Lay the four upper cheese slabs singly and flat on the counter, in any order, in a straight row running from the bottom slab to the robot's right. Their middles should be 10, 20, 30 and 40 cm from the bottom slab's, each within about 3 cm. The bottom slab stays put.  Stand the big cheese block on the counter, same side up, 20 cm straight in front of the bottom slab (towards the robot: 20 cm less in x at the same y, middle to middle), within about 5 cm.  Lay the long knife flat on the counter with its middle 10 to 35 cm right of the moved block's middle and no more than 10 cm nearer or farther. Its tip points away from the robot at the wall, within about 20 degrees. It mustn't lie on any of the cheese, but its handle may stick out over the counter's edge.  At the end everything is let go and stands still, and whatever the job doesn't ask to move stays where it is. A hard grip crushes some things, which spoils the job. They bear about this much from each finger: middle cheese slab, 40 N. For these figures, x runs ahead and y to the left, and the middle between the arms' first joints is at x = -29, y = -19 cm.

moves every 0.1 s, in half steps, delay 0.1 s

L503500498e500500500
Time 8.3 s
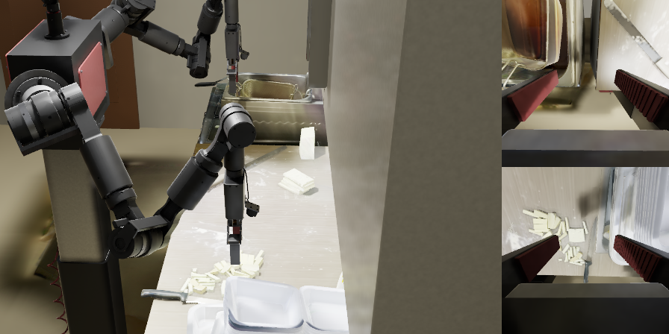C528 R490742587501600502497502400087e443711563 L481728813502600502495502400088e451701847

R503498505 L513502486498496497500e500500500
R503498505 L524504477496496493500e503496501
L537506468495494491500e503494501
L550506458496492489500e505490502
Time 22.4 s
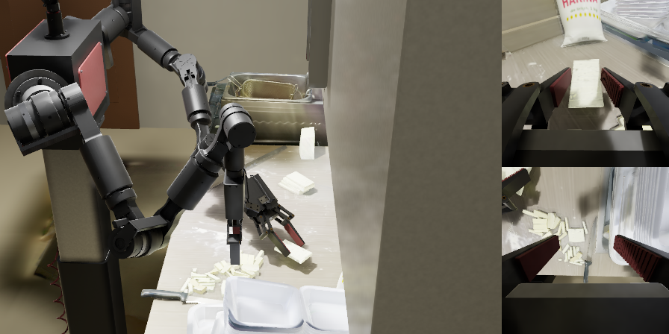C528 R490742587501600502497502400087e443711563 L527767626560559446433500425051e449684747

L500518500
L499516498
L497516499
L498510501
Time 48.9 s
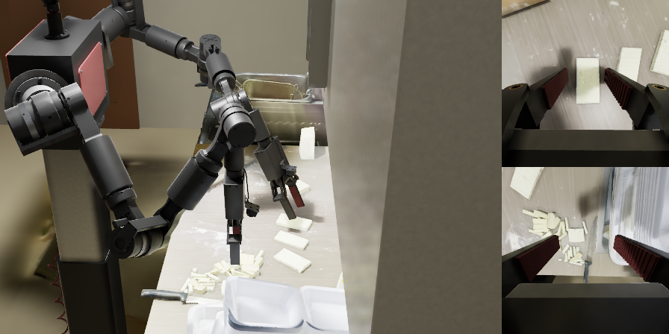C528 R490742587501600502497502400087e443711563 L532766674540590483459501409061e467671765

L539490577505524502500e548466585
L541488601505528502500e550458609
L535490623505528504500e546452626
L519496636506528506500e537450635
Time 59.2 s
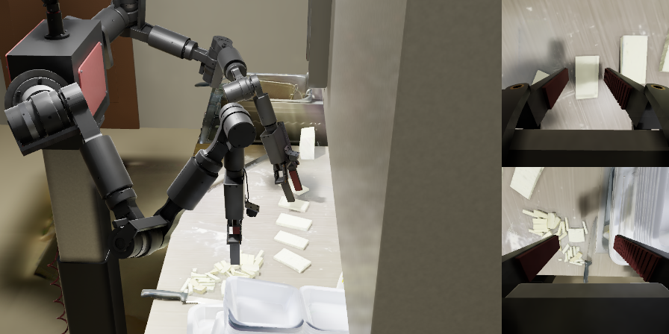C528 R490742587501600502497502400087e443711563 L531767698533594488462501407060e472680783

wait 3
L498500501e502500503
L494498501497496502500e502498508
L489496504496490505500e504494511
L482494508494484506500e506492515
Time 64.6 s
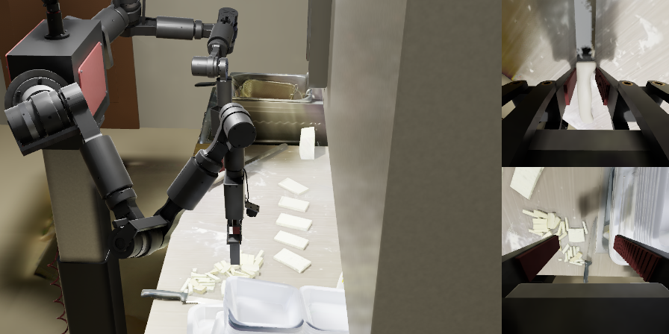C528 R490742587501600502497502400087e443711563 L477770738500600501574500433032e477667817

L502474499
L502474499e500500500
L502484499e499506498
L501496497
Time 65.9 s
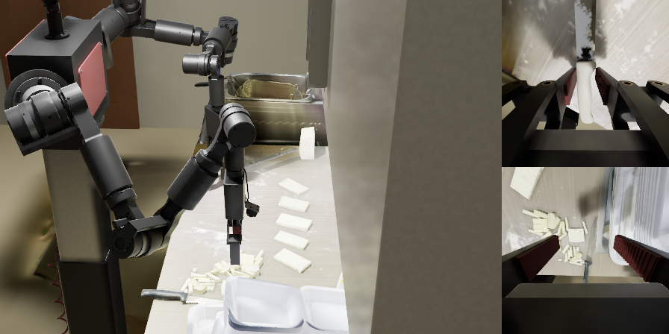C528 R490742587501600502497502400087e443711563 L470766722503600501550500413032e475674800

L407498380500560500490e462564372
L397496386501556502490e451560376
L394496401500550504490e443554387
L401494422500544504490e444546408
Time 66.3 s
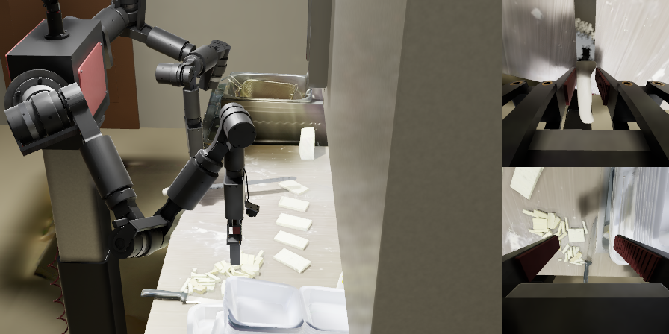C528 R490742587501600502497502400087e443711563 L452765700502600501511501401032e468685778

L420494444500532504490e452534431
L448496465499520503490e469520458
L479498487500508500490e486508483
L495500498
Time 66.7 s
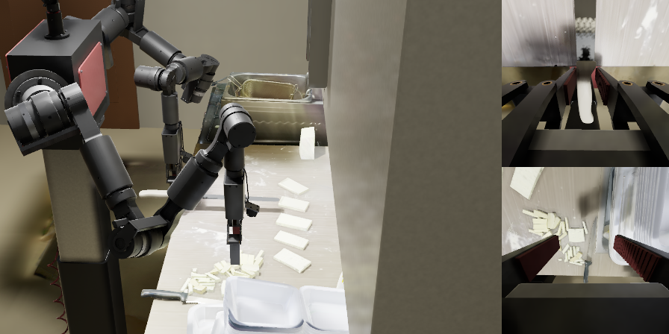C528 R490742587501600502497502400087e443711563 L441764692501600500494500400032e461691767

hold
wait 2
L500508500
L500516500
L500520500
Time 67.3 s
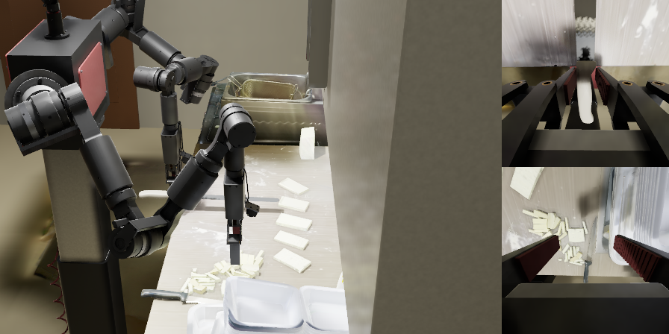C528 R490742587501600502497502400087e443711563 L441765692501600500494500400032e461691767

L500522500e507490505
L500522500e512486505
L504520503
L501518502
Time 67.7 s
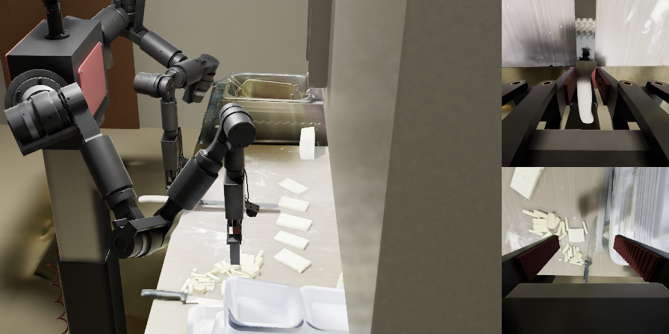C528 R490742587501600502497502400087e443711563 L441770692501600500494501400032e461691768

L500516500
L500512500
L500508500e510484501
L500504500500500500517e510484501
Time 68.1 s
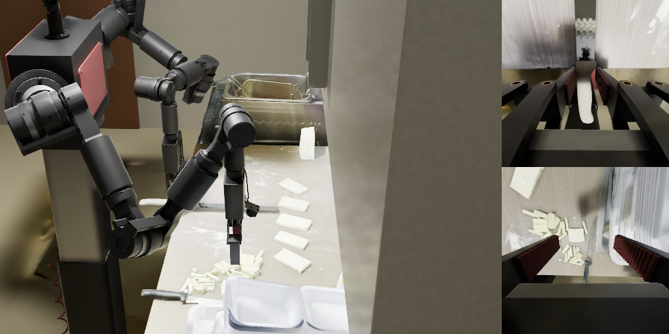C528 R490742587501600502497502400087e443711563 L441773692501600500494501400032e461691768

L503500501500500500517
L501500502500500500517
L501500502500500500507
hold
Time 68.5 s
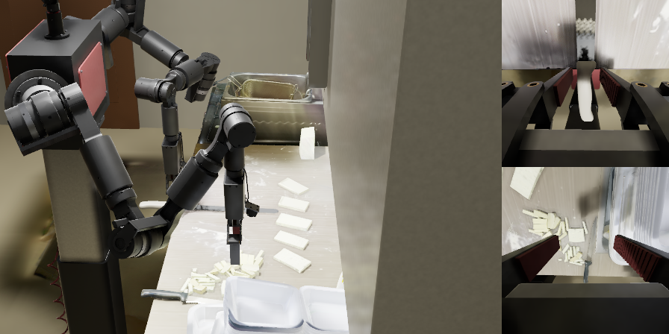C528 R490742587501600502497502400087e443711563 L441773692501600501495501400047e462690768

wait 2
L500494500
L500488500
L500484500
L500480500
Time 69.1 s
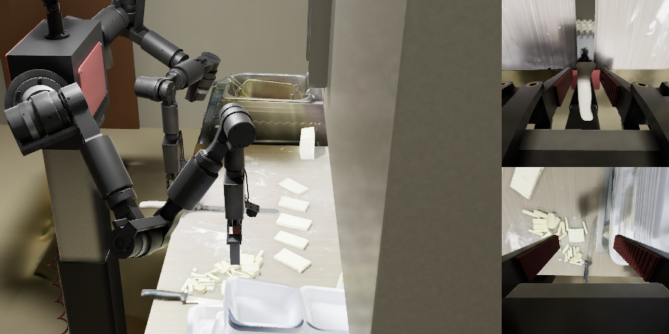C528 R490742587501600502497502400087e443711563 L441771692501600501494501400047e463688768

L499478498500500500527e512472498
L500478500500500500527e514468497
L504478500500500500521
L502478499500500500505
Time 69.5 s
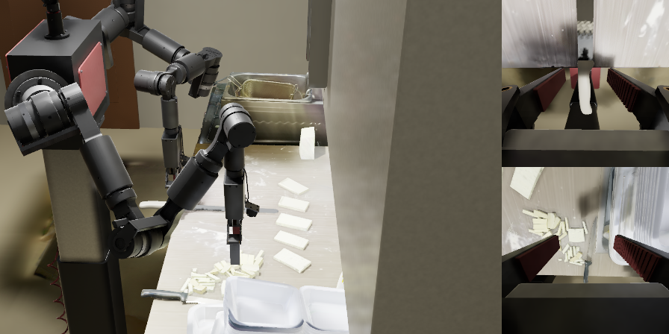C528 R490742587501600502497502400087e443711563 L441766692501600501495501400073e464685767

L500486500
L500496500
hold
hold
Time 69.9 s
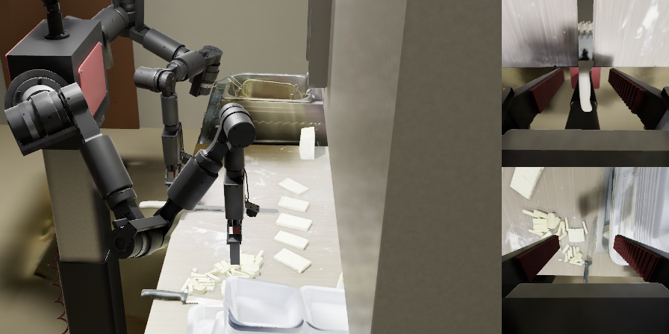C528 R490742587501600502497502400087e443711563 L441765692501600501495501400073e466683769

L532498507500490500500e507498512
L615496529502460499500e525490544
L720492573505422497500e544478583
L801480636507392496500e553466619
L697484600503430498500e533478583
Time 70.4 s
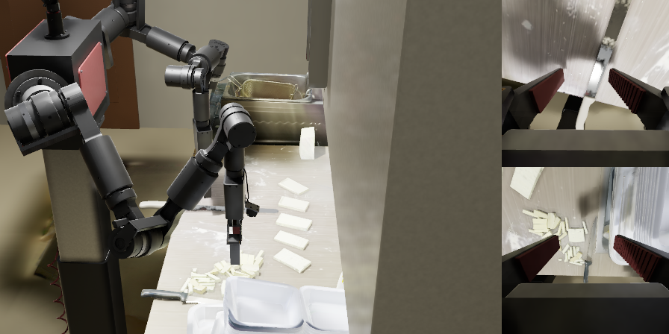C528 R490742587501600502497502400087e443711563 L479763706501600504542503409073e471679781

L702472643501420497500e527472597
L756456726499386498500e528460636
L686464680501420497500e517470600
L646460691499424498500e506470596
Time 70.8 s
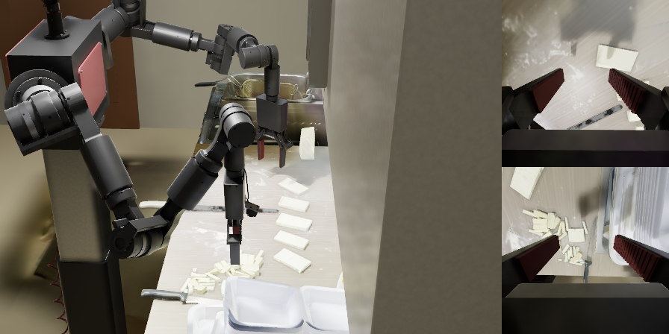C528 R490742587501600502497502400087e443711563 L521756740501600505586502449073e476673803

L651448739495406498500e500462615
L606462679496434497500e499472583
L561470638496452497500e493480561
L545476608496462500500e494484547
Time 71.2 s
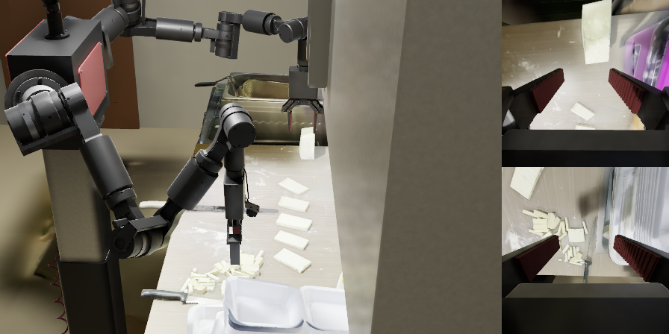C528 R490742587501600502497502400087e443711563 L541748773500600501600500494073e477668818

L527484572497478499500e497488527
L503496514
hold
hold
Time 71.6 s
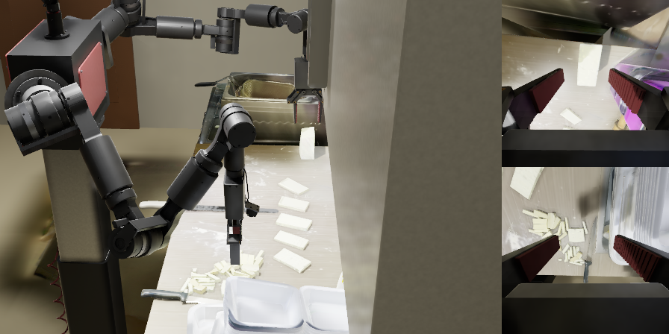C528 R490742587501600502497502400087e443711563 L544746784500600501600500505073e476667823

hold
L503510501
L505520504501502502500
L503524505501504502500
L502524503
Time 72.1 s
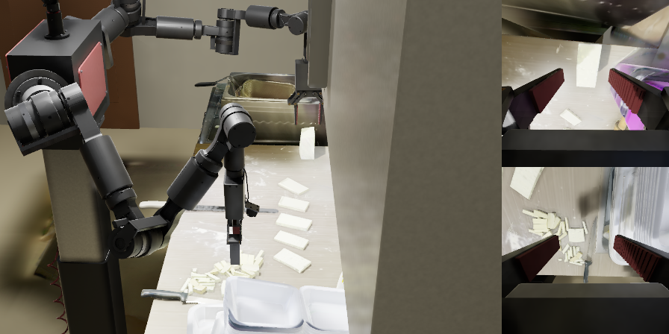C528 R490742587501600502497502400087e443711563 L545749784500600500600500503073e476668822

L501524502500504500500
L500524500
L500526500500504500500
L500526500
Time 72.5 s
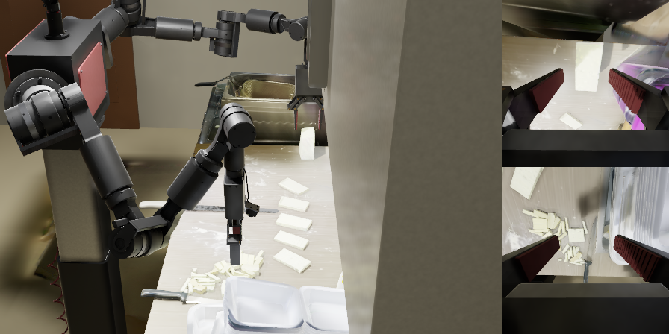C528 R490742587501600502497502400087e443711563 L545754784500600500600500501073e476670822

L498514501
L498514501500502500500
L500518500
L500514500
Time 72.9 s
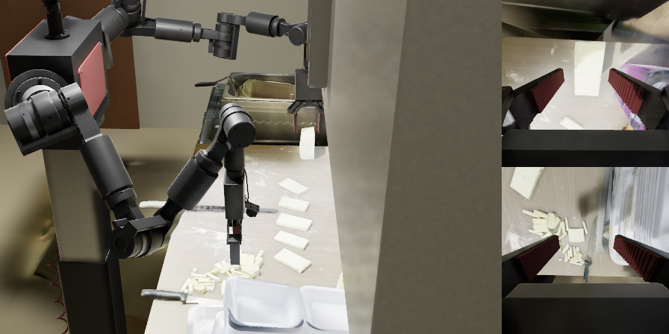C528 R490742587501600502497502400087e443711563 L545757784500600500600500500073e475671822

L500514500
L500514500
L500510500
L500508500
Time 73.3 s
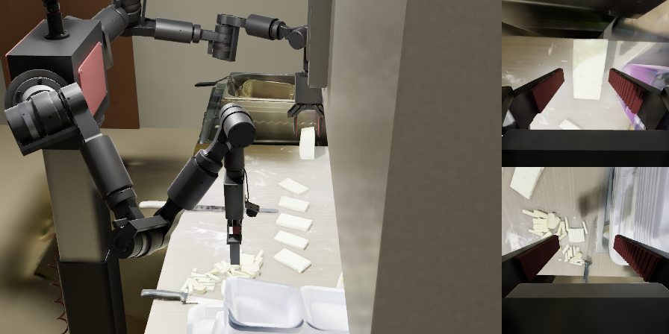C528 R490742587501600502497502400087e443711563 L545760784500600500600500499073e475672822

L500508500
L500504500500502500460
L500502500500502500460
L500500500500500500460
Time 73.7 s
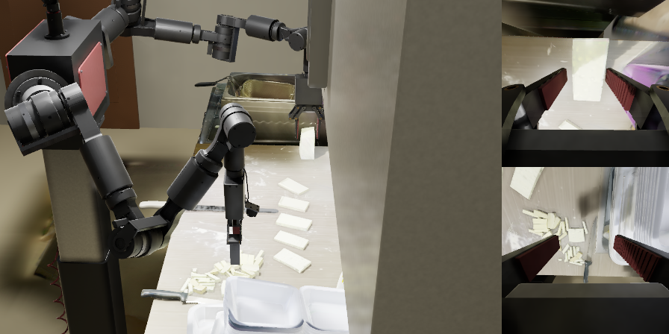C528 R490742587501600502497502400087e443711563 L545761784500600500600500499045e475673822

L500500500500500500460
L499500503500500500460
L500500500500500500460
L500502500500500500460
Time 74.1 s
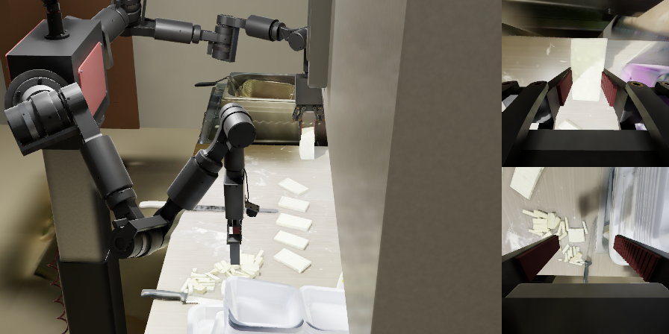C528 R490742587501600502497502400087e443711563 L545761784500600500600500499042e475672822

L500496500
L498492501
L500484500
L500478500
L502474499
L502472499
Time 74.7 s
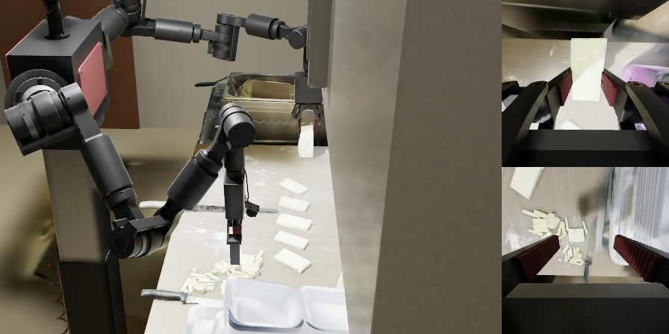C528 R490742587501600502497502400087e443711563 L544758784499600501600501499042e475672822

L502482499
L502494499
hold
hold
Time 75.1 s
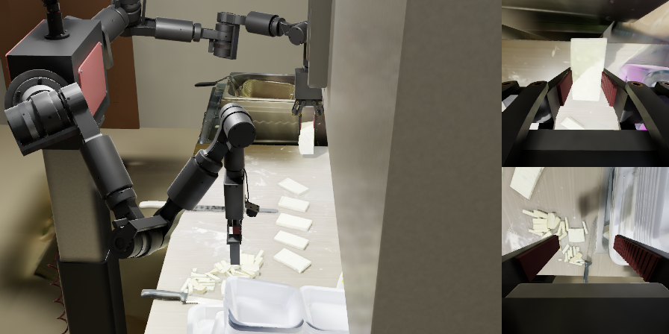C528 R490742587501600502497502400087e443711563 L545756784499600501600501499042e475670822

hold
L499496487499502498490e501498497
L491490452501510497490e504496491
L474486409500522496490e505492481
L451482369499532494490e506490478
L425484350499540494490e506488474
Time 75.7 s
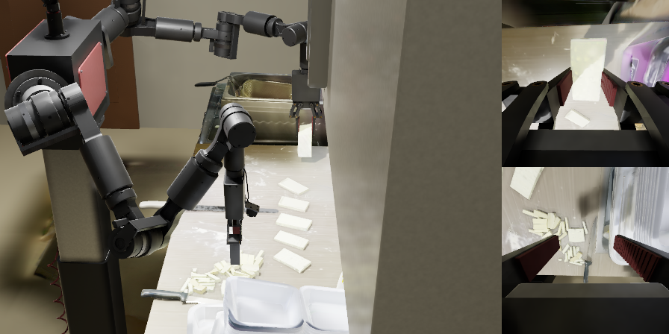C528 R490742587501600502497502400087e443711563 L540753768503600500599497486042e476669819

L395488341497544495490e507486468
L366496348498546497490e506484467
L343502368500548500490e507484464
L332508397504548503490e506484462
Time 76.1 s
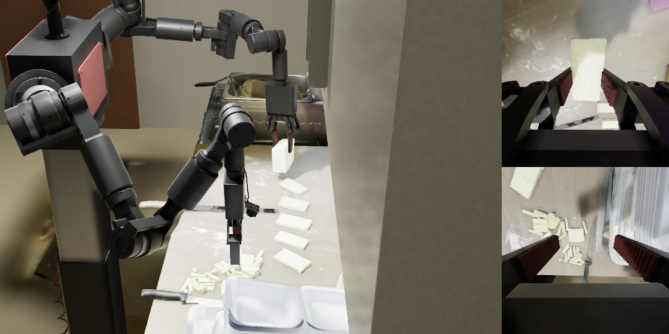C528 R490742587501600502497502400087e443711563 L514752738504600498590495456042e478666813

L336514429505542504490e505484468
L354514456505536504490e503486473
L385512480505528504490e503490480
L431508491502516503490e501494490
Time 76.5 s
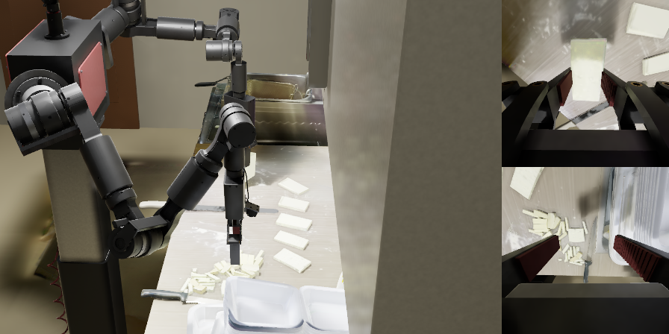C528 R490742587501600502497502400087e443711563 L483755728500600501576501435042e478664807

L473504497500506500490e501498497
L495500498
hold
hold
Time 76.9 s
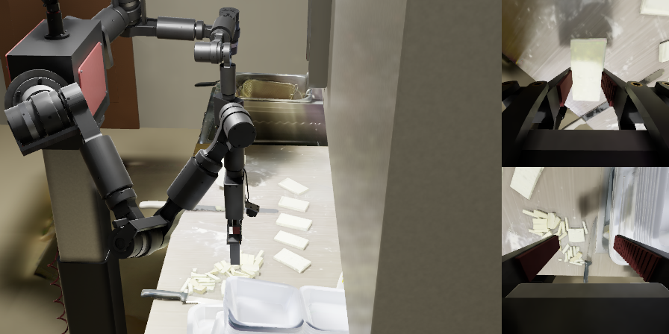C528 R490742587501600502497502400087e443711563 L480756727500600501574501433042e478663806

hold
L500506500
L500512500
L501514502
L500514500
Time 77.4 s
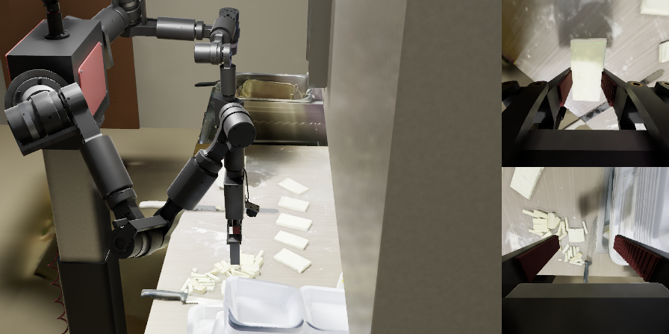C528 R490742587501600502497502400087e443711563 L480758727500600501574500433042e478664806

L500516500
L500516500
L500512500
L500508500
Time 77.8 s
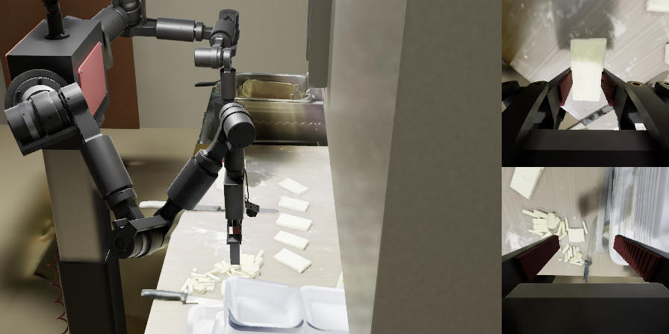C528 R490742587501600502497502400087e443711563 L480760727500600501574500433042e478665806

L500504500500500500521
L500502500500500500521
L500502500500500500520
L500502500500500500509
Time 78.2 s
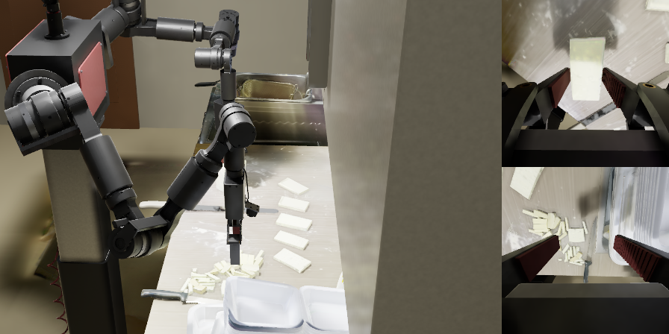C528 R490742587501600502497502400087e443711563 L481760727500600501574500433060e478665806

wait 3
L500494500
L500488500
L500480500
L500476500
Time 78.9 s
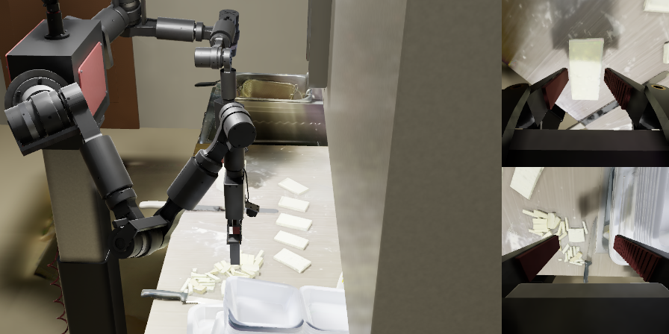C528 R490742587501600502497502400087e443711563 L481759727501600501574500433061e478665806

L502474499
L500476500
L500476500
L502474499
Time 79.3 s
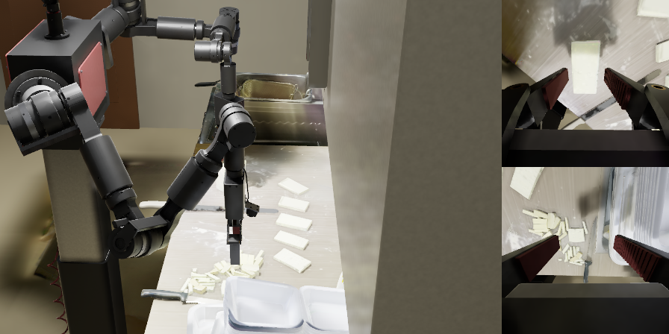C528 R490742587501600502497502400087e443711563 L481754727501600501574500433061e479662806

L502474499
L500474500
L500486500
L502496499
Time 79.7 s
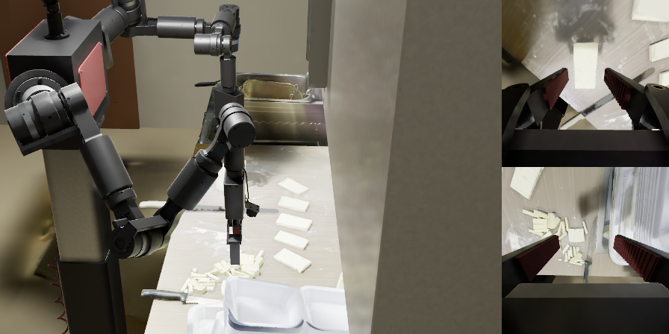C528 R490742587501600502497502400087e443711563 L481749727501600500574500433061e479660806

hold
hold
L501484518e500496516
L506444563499498503500e497488559
L509404614e489478607
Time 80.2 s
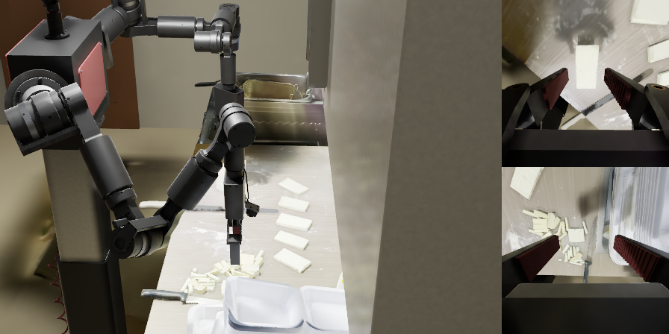C528 R490742587501600502497502400087e443711563 L481744732500600501574500433061e478659813

L511384645e477474630
L507394643499500498500e470474622
L504430601e474482584
L502470545e487492535
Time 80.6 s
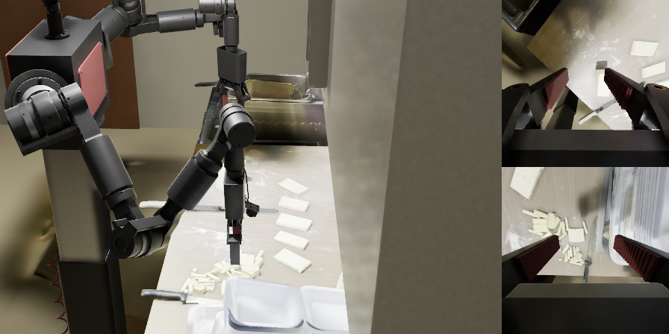C528 R490742587501600502497502400087e443711563 L483724758500600500574500433061e474655831

L500494512
L498500501
hold
hold
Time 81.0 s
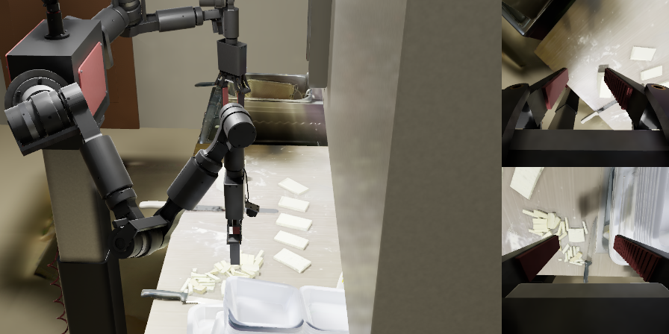C528 R490742587501600502497502400087e443711563 L482724759500600500574500433061e473655835

hold
hold
hold
hold
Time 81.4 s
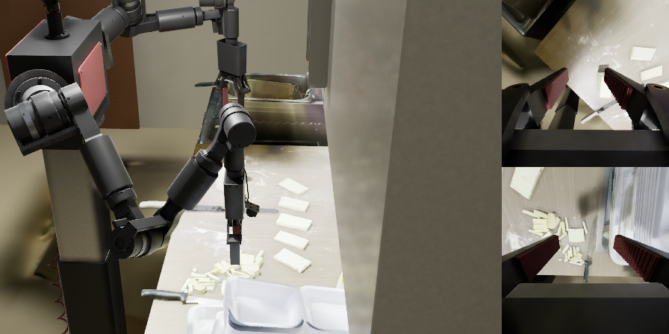C528 R490742587501600502497502400087e443711563 L482724759500600500574500433061e473655835

hold
hold
hold
hold
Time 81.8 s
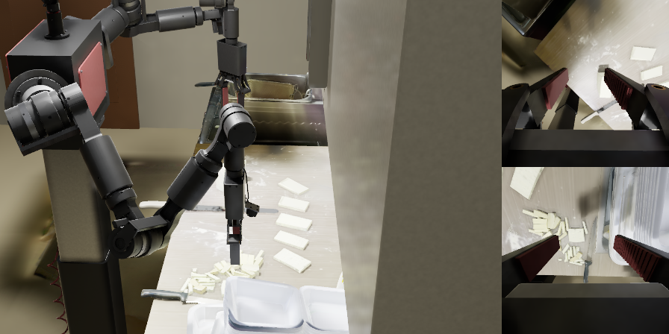C528 R490742587501600502497502400087e443711563 L482724759500600500574500433061e473655835

hold
hold
hold
hold
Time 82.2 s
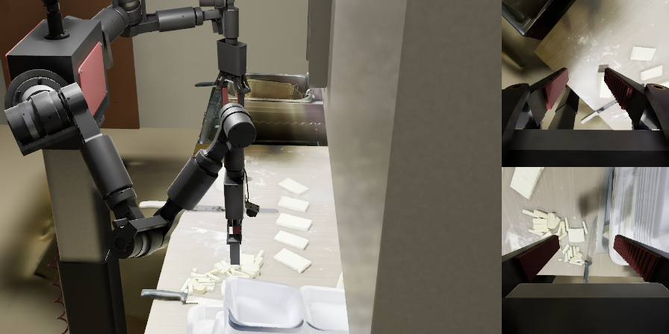C528 R490742587501600502497502400087e443711563 L482724759500600500574500433061e473655835

done
